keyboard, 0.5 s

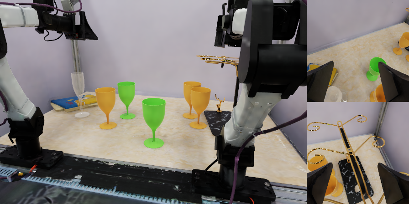R 306 47 778, 42 12 90, 90 2 -43, 87. L -278 24 926, 64 10 76, 76 -4 -64, 87. Camera 403, 0 33 94, 100 0 0

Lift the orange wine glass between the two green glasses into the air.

L> d14 r5 s20 k1 e13 j2
